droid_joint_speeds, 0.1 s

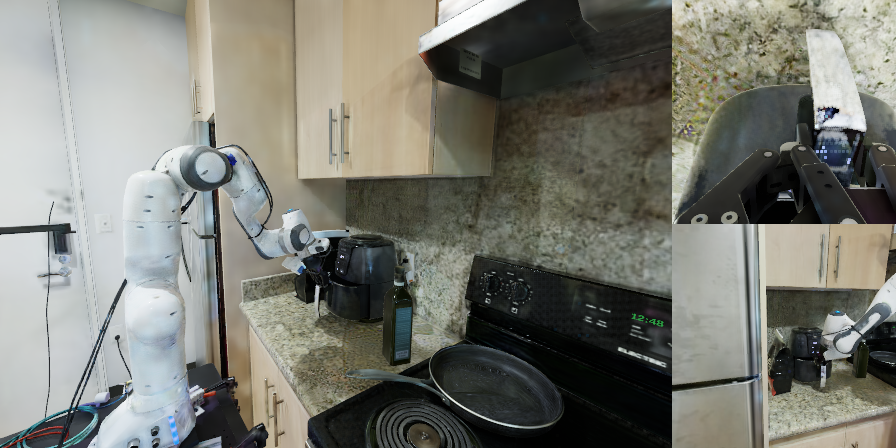R joints -1 4 14 -134 -26 157 39, 580 129 142, 38 -7 -92, 11 99 -3, 31. Camera -43 -743 558, 61 78 -14, 79 -62 0

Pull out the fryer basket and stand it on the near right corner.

[0.07, -0.33, 0.04, -0.36, 0.20, 0.03, -0.04, 1.00]
